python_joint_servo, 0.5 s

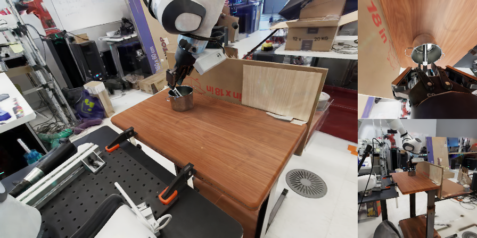R joints -23 34 31 -115 23 141 -113, 581 158 92, -7 51 -86, -99 -14 -1, 39. Camera 162 -357 361, 52 66 -54, 72 -68 -13
arm.servo_j([-0.405, 0.599, 0.534, -2.011, 0.394, 2.460, -1.975])
arm.gripper.move(0.039)

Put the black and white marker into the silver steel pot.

arm.servo_j([-0.469, 0.453, 0.552, -2.008, 0.417, 2.298, -1.965])
arm.gripper.move(0.040)
